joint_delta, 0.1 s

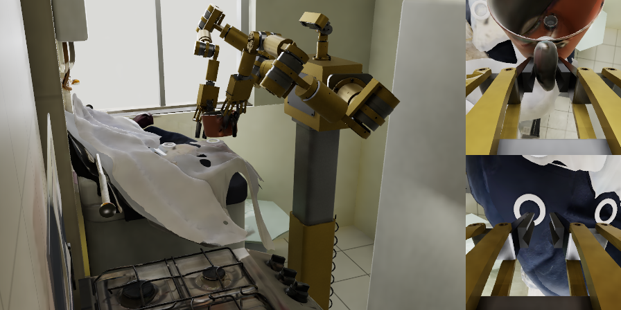R joints 39 57 -29 -105 107 68 -21, 376 -278 208, 24 14 -96, 95 16 26, 23. L joints -38 80 7 -91 -121 66 -14, 341 1 334, 8 -44 -90, -99 -17 0, 25. Camera 936 1678 854, -32 -88 -34, -94 34 0

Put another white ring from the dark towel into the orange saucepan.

R498498499499500499496501 L500500500500500500500475
